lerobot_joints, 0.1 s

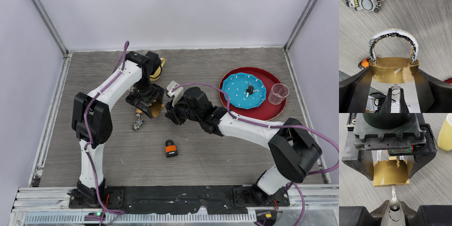R joints 45 90 53 7 -10 -5, 296 30 129, 48 73 -49, 83 -56 -2, 19. L joints -28 119 107 -80 1 -87, 328 90 114, -3 0 -100, 86 -52 -3, 67. Camera -173 7 954, 49 2 -87, -1 -100 -3
{"right_j1.pos": 45.4, "right_j2.pos": 90.0, "right_j3.pos": 53.2, "right_j4.pos": 7.1, "right_j5.pos": -9.6, "right_j6.pos": -4.9, "right_grip.pos": 22, "left_j1.pos": -27.8, "left_j2.pos": 118.6, "left_j3.pos": 107.2, "left_j4.pos": -80.2, "left_j5.pos": 0.6, "left_j6.pos": -87.2, "left_grip.pos": 77}

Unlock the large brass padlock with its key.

{"right_j1.pos": 45.2, "right_j2.pos": 90.0, "right_j3.pos": 53.0, "right_j4.pos": 6.5, "right_j5.pos": -10.1, "right_j6.pos": -5.1, "right_grip.pos": 15, "left_j1.pos": -27.9, "left_j2.pos": 118.5, "left_j3.pos": 107.5, "left_j4.pos": -80.1, "left_j5.pos": -0.3, "left_j6.pos": -87.9, "left_grip.pos": 30}
